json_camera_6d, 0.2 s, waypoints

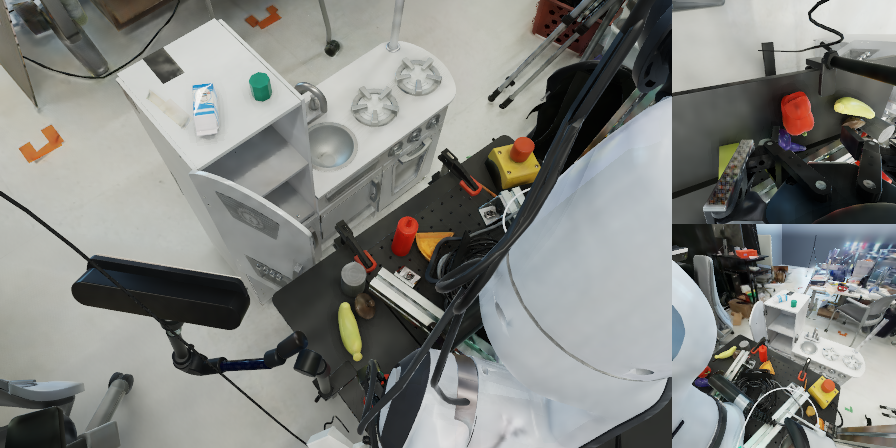R 78 263 748, -2 3 100, -52 -85 1, 76. Camera 1212, -2 -44 -90
{"arm": {"position": [0.078, 0.263, 0.748], "rotation": [-0.853, 0.520, -0.035, -0.521, -0.853, 0.014], "gripper": 0.076}}

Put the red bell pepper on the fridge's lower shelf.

{"arm": {"position": [0.081, 0.272, 0.788], "rotation": [-0.858, 0.513, -0.024, -0.513, -0.857, 0.041], "gripper": 0.076}}
